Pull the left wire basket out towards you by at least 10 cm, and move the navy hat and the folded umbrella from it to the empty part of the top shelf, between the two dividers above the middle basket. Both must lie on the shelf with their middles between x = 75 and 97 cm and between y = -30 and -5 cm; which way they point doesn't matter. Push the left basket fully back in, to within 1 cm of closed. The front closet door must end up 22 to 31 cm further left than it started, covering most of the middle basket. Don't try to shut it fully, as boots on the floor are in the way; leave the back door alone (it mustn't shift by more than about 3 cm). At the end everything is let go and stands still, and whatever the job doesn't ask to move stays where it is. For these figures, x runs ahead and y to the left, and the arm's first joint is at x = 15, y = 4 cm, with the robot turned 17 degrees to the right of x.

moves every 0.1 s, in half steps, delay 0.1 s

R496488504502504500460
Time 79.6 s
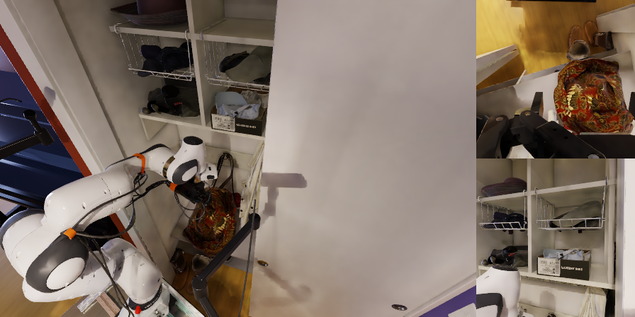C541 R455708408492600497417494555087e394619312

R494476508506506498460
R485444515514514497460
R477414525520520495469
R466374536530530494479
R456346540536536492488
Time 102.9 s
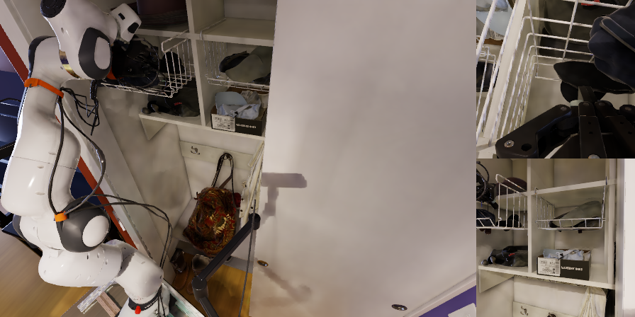C541 R430569457523559577403513518002e400616324

R452514463495424476540
R450512465495424476540
R454510467495430478540
R456510470493438480540
R463508480495456486540
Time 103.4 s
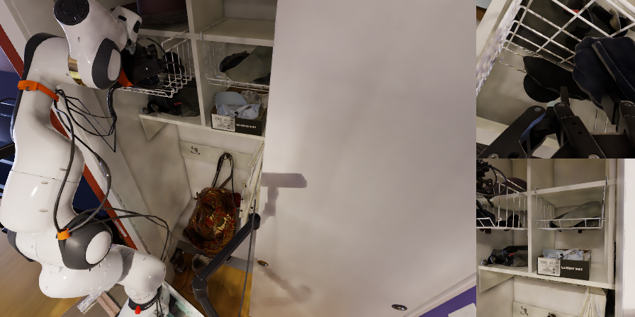C541 R424570452502560580406528481039e403617317

R471506488496470492540
R476504495496480498531
R480502497498486500522
R484502497498488502513
R484502497498488502500
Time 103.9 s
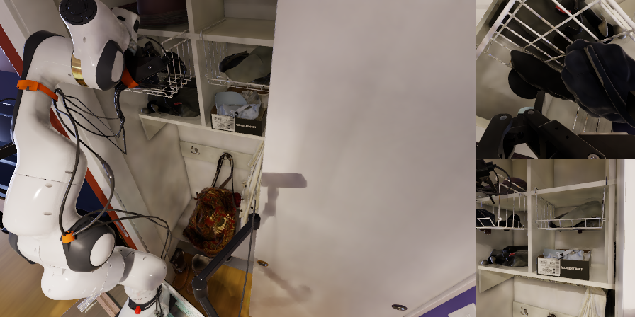C541 R422571449494561579412534467085e405617316

R488500497498490502500
R492498498498494500500
R496496500
R498496502
R500496504
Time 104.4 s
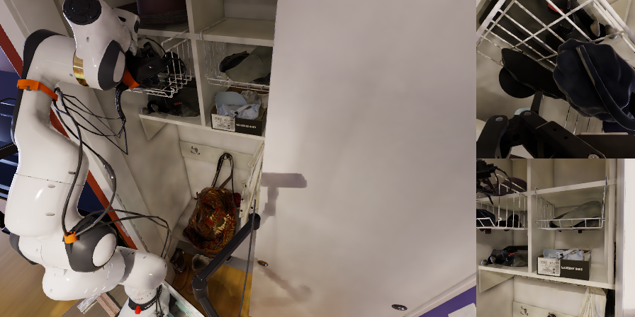C541 R420572449490562578413533463088e406617315

R502496504
R502498504
hold
hold
hold
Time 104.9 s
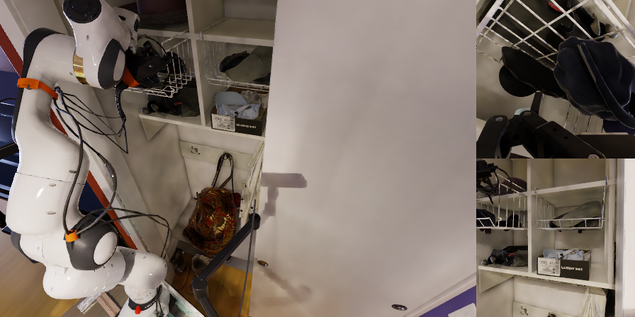C541 R420571449490562578413533463088e406617316

hold
hold
R485494487500508506460
R471488476497514514460
R446482463495526524460
R429478452492534530460
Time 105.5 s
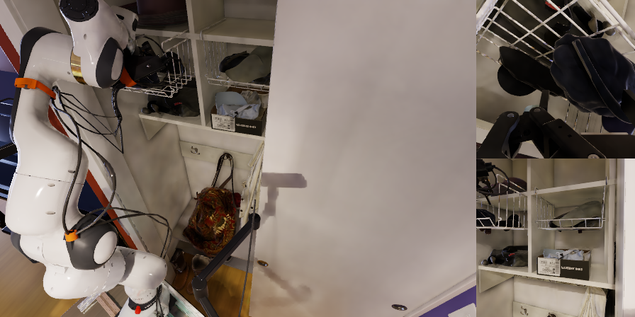C541 R417570448489562578411529464070e406617316

R412492461490542534460
R403508475488546535460
R410526493484546531460
R420538506484544529464
R451548523483534517473
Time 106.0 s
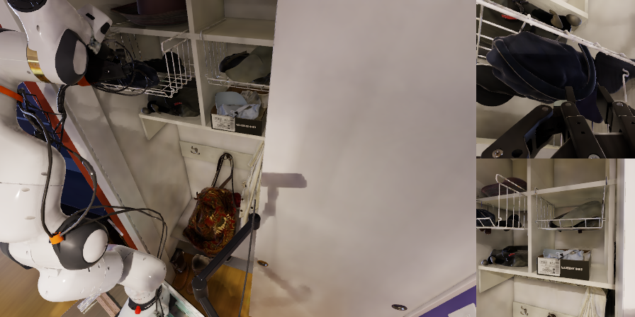C541 R398570442490565575402506482024e401618315

R476554535481524509482
R500554542484516501491
R513548549488512499500
R517540549494510498500
R517534547496508498500
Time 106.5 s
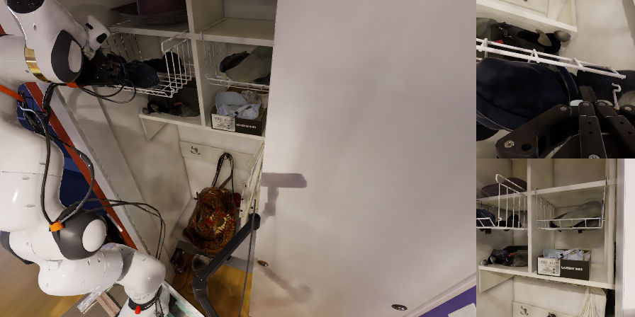C541 R392579448492572569400498491000e399617319

R517528547502506496500
R517524551504506496500
R519522553506504496500
R519522555506502494500
R523518559508500494500
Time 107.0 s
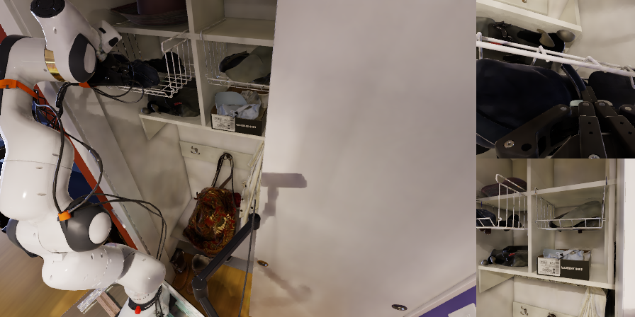C541 R394583456491573568400497491000e400616323

R525516561508500494500
R529514562508500494500
R533510562508500494500
R533508554506500494500
R531504548506500496500
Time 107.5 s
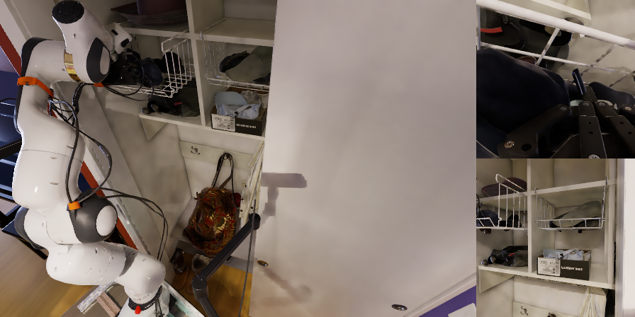C541 R398586466491571570401497489000e402616328

R522500531506500496500
R515494519506500496500
R510484501506502496500
R507476488508502496500
R510462470510504497500
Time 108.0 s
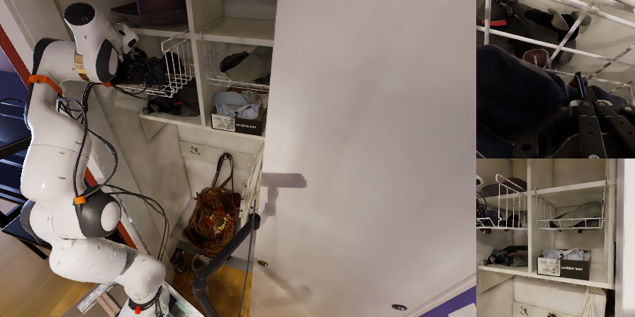C541 R400587470490570570401498488001e403615330

R513452453510504495500
R519440439513498491500
R526434429513494487500
R532438428511488483500
R534442430511484481500
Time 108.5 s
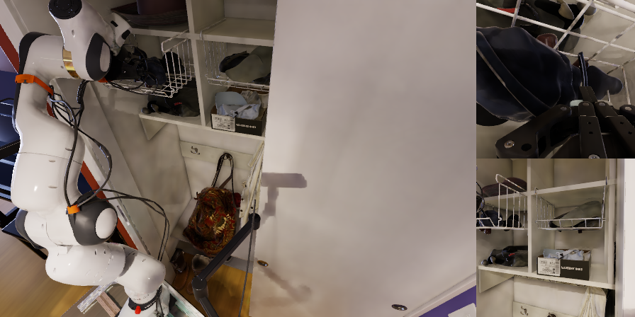C541 R404576462493566575401503488001e402616326

R537462446509480480500
R540480460507478478500
R545498474505476478540
R547508483503476476540
R547516485503476476540
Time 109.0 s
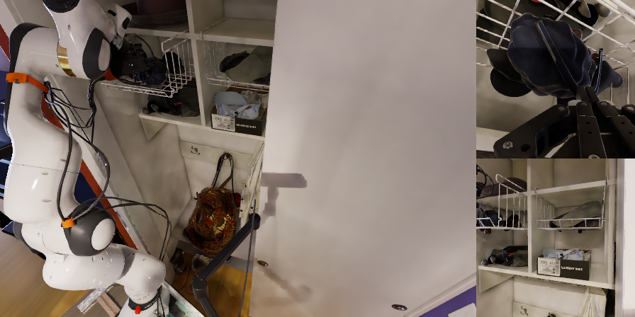C541 R412568454493562578404518477008e403616322

R547518483503474476540
R539518484503478480540
R531516482503482484540
R515516485503488490540
R503514486502492494539
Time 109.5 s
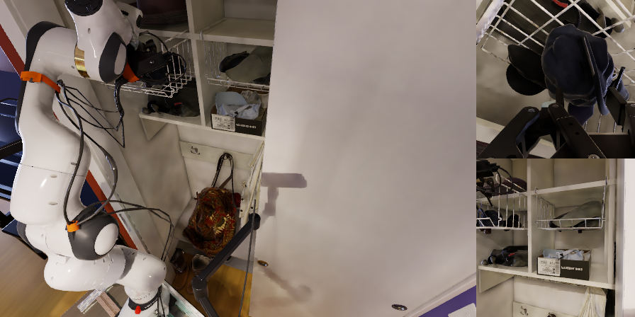C541 R422569452491562578411531466053e406616321

R495512490500496498531
R494510492500496500522
R494510492500498500513
R496510494
R496510494
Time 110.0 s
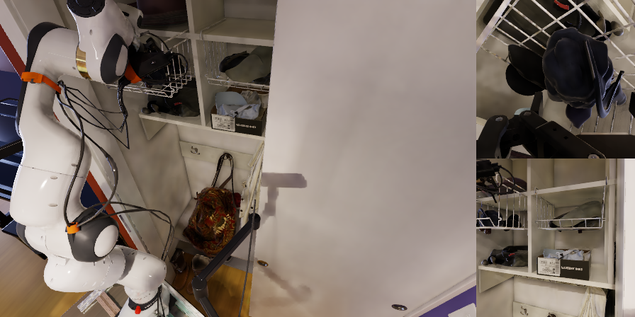C541 R422570452490562578413532464088e406616320

R498506494
hold
hold
R502498504
R502496506
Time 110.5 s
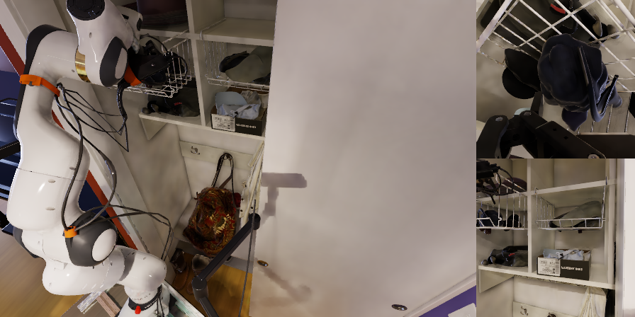C541 R421571450490563577413532463088e406616318

R502496506
R500496504
R500498504
R500498504
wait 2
R504506506498498500500
R505512510494496498500
R511528519488492495500
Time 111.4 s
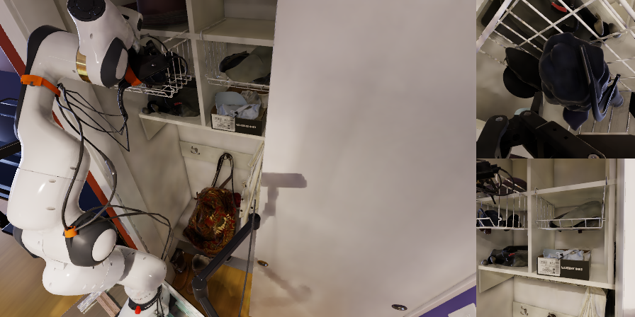C541 R421571451490562578413532463088e406616319

R515542525482490493500
R514550529476490493500
R512550533476492493500
R508542533478494493500
R504538530480498493500
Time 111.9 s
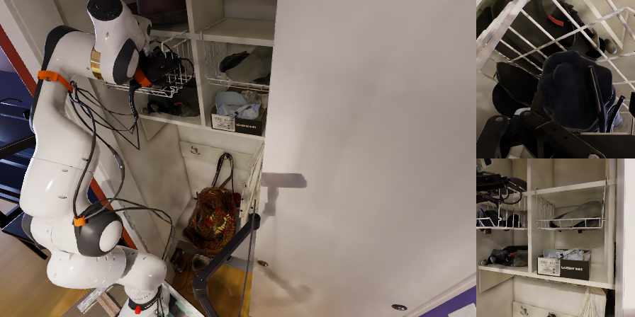C541 R423580456487569571416531455088e408616324

R503530522482500493500
R503524516484502493500
R504514508488504493500
R506510504490504493500
R504504498492504494500
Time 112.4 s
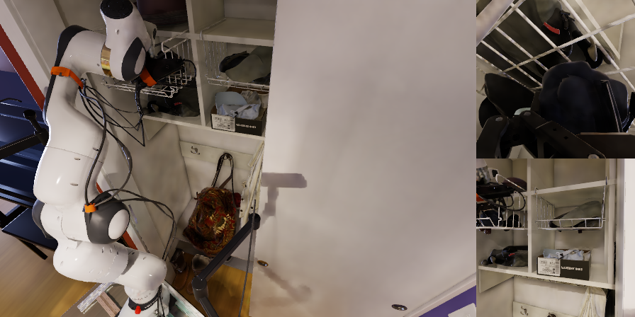C541 R423586462487574566417528451088e409615330

R504502494492504496500
R504500492494504496460
R506500492494504496460
R506500492494504496460
R506504492492504496460
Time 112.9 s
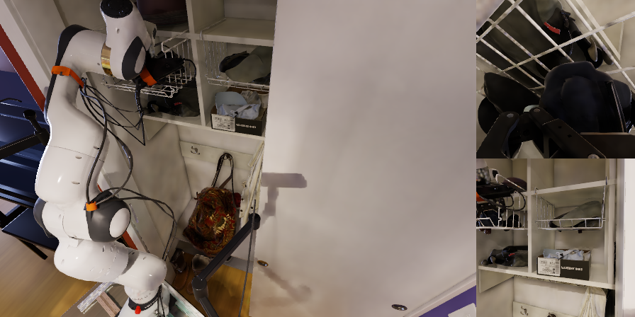C541 R423586462487575565418528451076e409615331

R506504494494504496460
R504504494494504498460
R504504496
R504504498
R502502498
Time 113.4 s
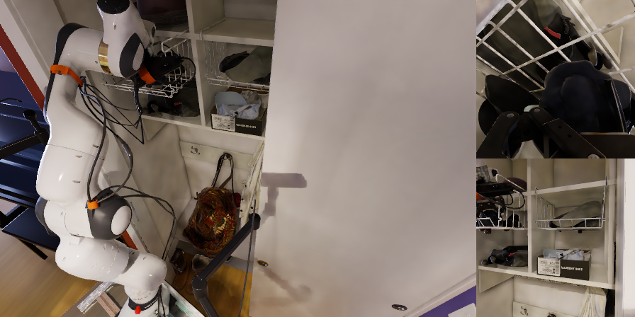C541 R423586461489577563418529451075e409615332

hold
R502498496
R502494494
R503486490504500500490
R501478488506500500490
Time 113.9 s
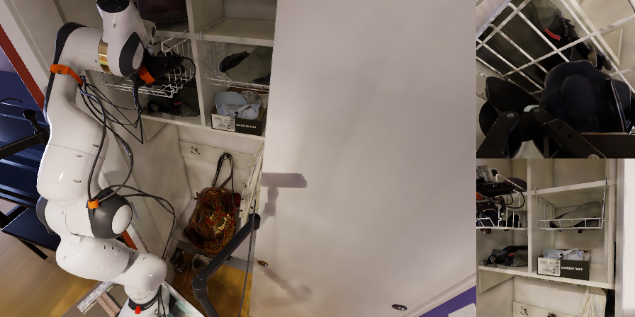C541 R423586461489577563417528451075e410615333

R499460488514500503490
R497444486524500503490
R495436486528500506490
R491436487530500506490
R490456491524498507490
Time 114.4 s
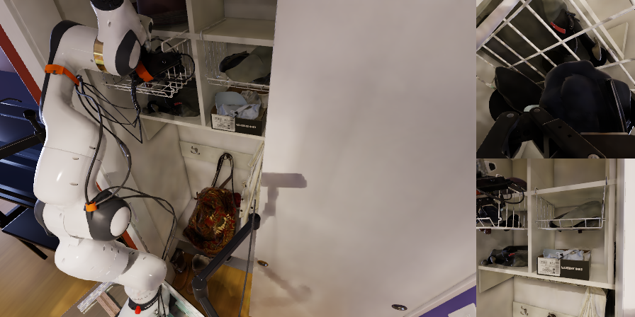C541 R424580460491574567417532454075e409615331

R490472495518498507490
R490484499512496509490
R492488502512496509490
R492486502512496509490
R492486502512496507490
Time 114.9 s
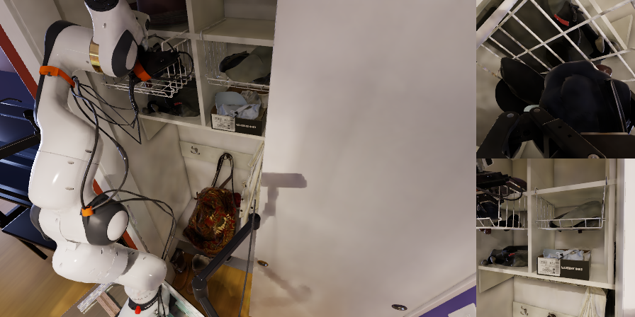C541 R423578459491571570417533455075e409615329

R494488498510498505490
R496492496506498502490
R498496496
hold
hold
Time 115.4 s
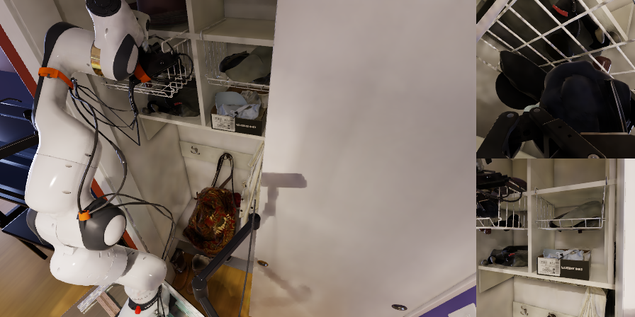C541 R422576458488567573416532456075e408615326

R500500504
R500500504
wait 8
R500496502
R500496502
hold
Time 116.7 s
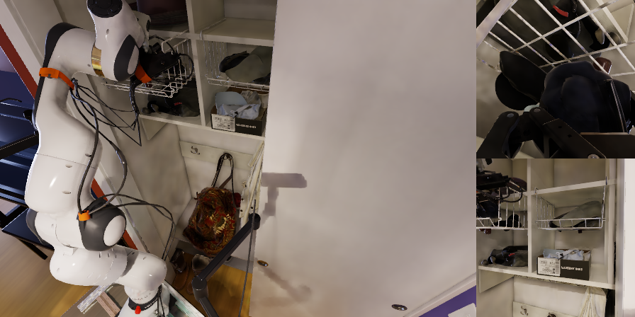C541 R422576459488567573416533456075e408615326

hold
hold
hold
hold
hold
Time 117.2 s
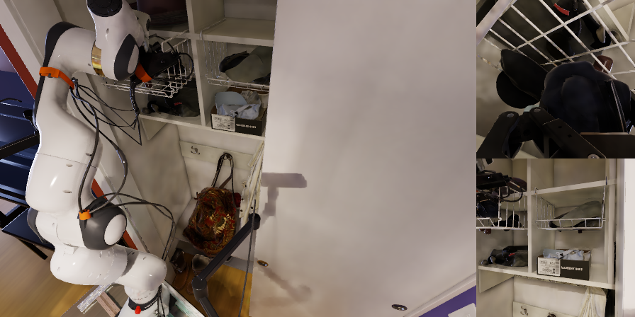C541 R422576459488567573416533456075e408615326

hold
R499494490506502500490
R497488484512502501490
R494470468528506504490
R489462449540508506490
R486454421548510507490
R484452397552510507490
R487448375552510507490
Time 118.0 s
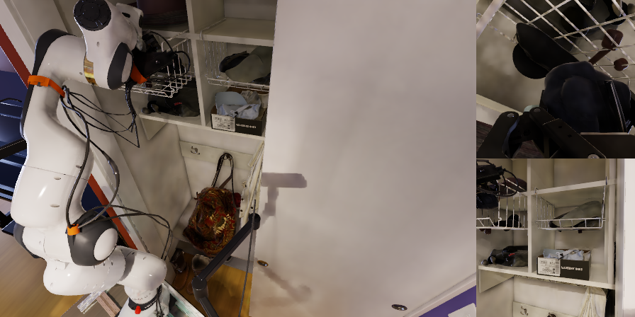C541 R422566457489553584415539465075e406616319

R489446363552508507490
R501448364550510505490
R515448369546510505490
R549454382540518504490
R576458396536522504490
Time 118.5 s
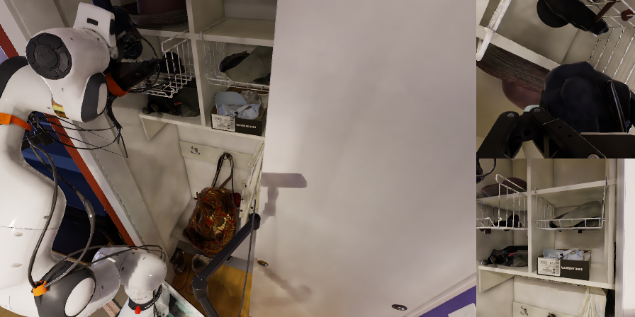C541 R420548432494519598412545486075e400626295

R603462410532528504490
R617462418528532504490
R630470437522536503490
R639476454518538501490
R649488478510542501490
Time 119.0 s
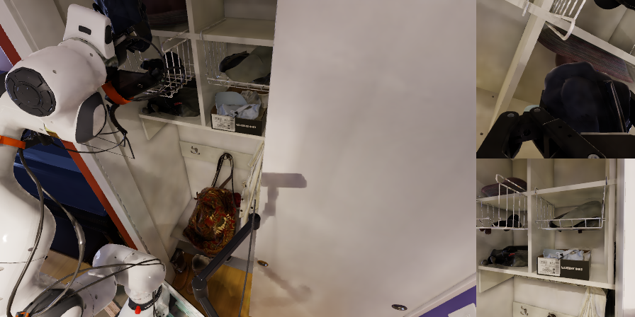C541 R438536416511499599410543510075e395631288

R658496497506544498490
R665500517502546498490
R667498529502544500490
R662494549500540500490
R655490563500536502490
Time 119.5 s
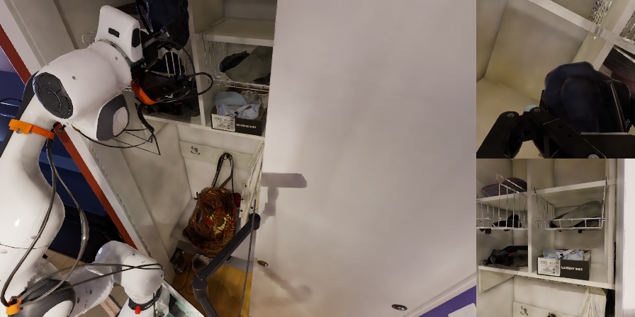C541 R465535415535495594416543533075e393627295

R648486578500532502490
R645484588500530502490
R639484596500528502490
R633482599500528504490
R621480603500526504490
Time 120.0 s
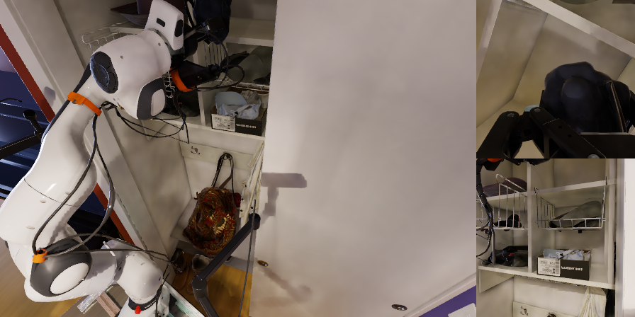C541 R490535430550497586423543547075e399619313

R614478604502524504490
R606480604502520504490
R603482602504518504490
R597484597504516506490
R591488595502514508490
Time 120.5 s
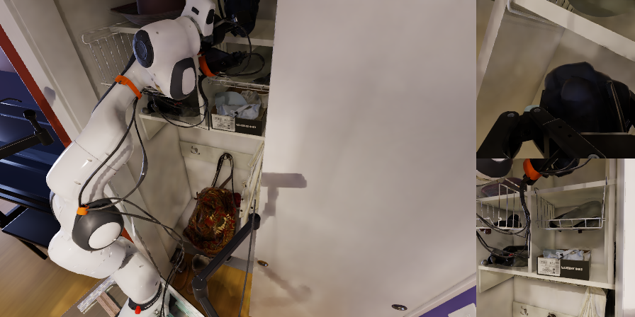C541 R508535449560500580427541555075e411615335

R579494584500512508490
R570498574499510510490
R553502553497508510490
R540506536495506510490
R525504519496504508490
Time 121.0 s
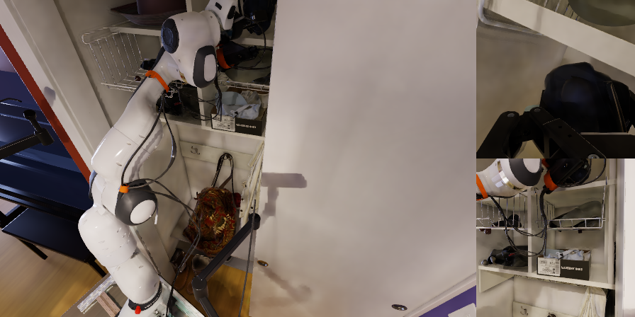C541 R521538464564505577428538557075e425618351

R516502509496504506490
R508500502498504504490
R506500498
R504500498498504502514
R502502496498504502513
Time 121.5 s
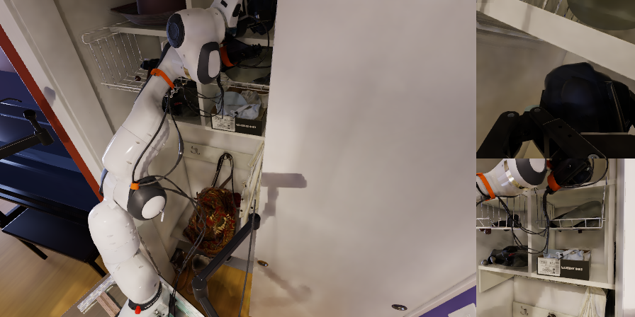C541 R523538466564508577427537557075e429620356

R502502496498504502513
R502502496498504502506
R502502496
R502504498
R502504500
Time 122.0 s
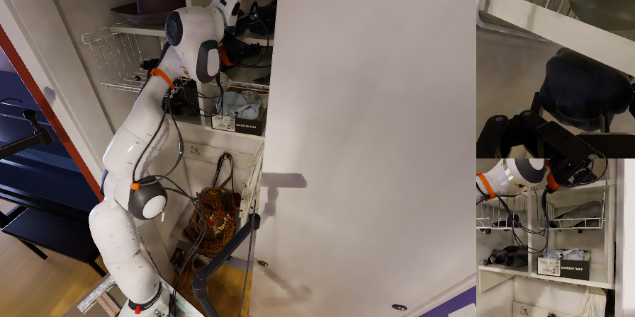C541 R523538466565509576428537558088e429620356

hold
hold
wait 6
R494498492
R491498483
R480496461
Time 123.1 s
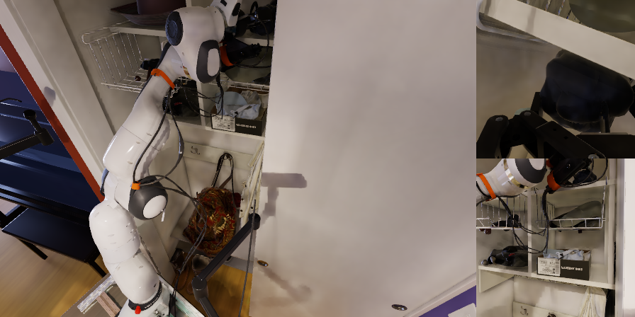C541 R523538466565509575428537558088e429620356

R469494438502498500500
R446496417504496502500
R427500402506492504500
R404512389510488507500
R390524380514484509500
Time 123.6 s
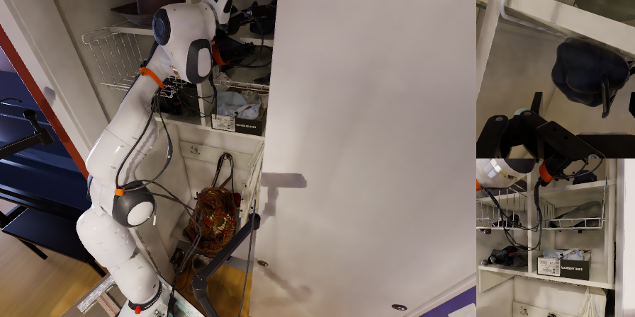C541 R517534456564507576427535559088e421617347

R377538371519482513500
R369550367523480517500
R359558372523476525460
R352562378522474533460
R346560391520472543460
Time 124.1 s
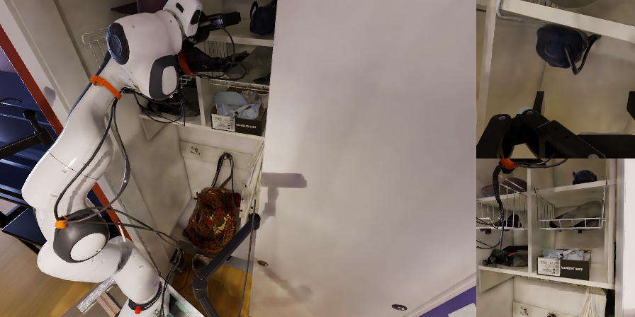C541 R494532437555502583418521554080e402616325

R343558403517470553460
R340558421513468557460
R339554435511468559460
R340562465505472558460
R340568489499476558464
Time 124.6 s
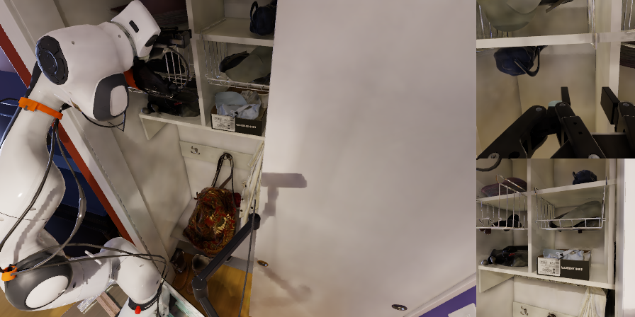C541 R463538422539509592409491539033e388623306

R347574516493480558473
R354576530491484556482
R377578549487488547492
R396578564484494539500
R418578580482498531500
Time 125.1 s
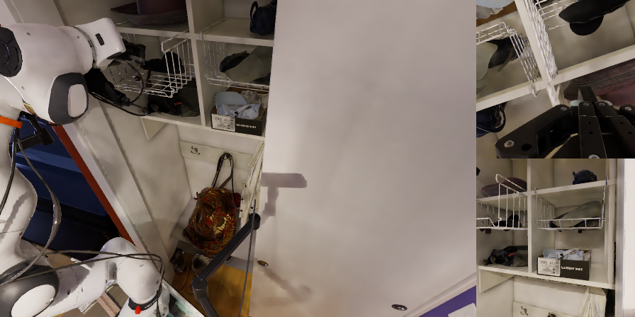C541 R432550427523526594412465531000e381627301

R431576592480500527500
R441570597481502523500
R447564597481502521500
R462544578485502517500
R473528559489502513500
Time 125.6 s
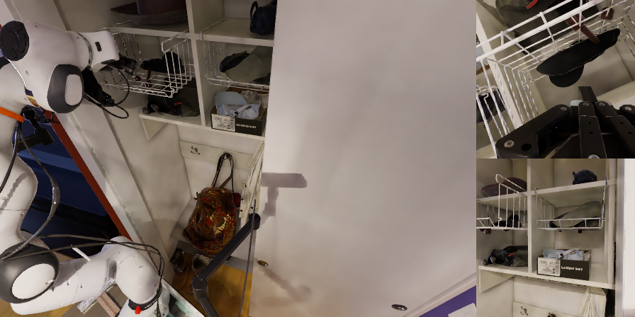C541 R415566444518542589417458537001e379626308

R490508532493502510500
R501498512
R508490500
R510490497
R510492497
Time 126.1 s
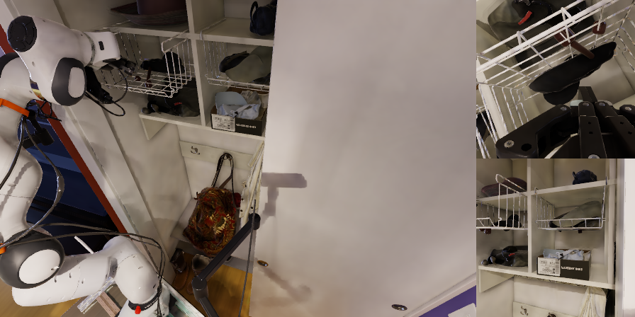C541 R412569450517547587419456539001e379624312

R510494497
R510496499
R508496498
R506498498
hold
